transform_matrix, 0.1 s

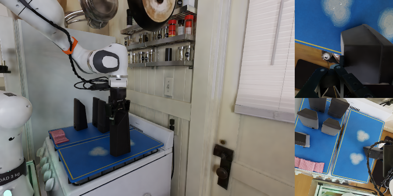R 412 -33 208, 0 1 -100, 96 28 1, 60. Camera 72 -646 444, 63 75 -17, 77 -64 3
matrix: -0.281 0.960 0.005 0.412 0.960 0.281 0.011 -0.033 0.010 0.008 -1.000 0.208; gripper: 0.060

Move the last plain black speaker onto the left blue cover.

matrix: -0.279 0.960 0.001 0.418 0.960 0.279 0.006 -0.035 0.005 0.002 -1.000 0.233; gripper: 0.021
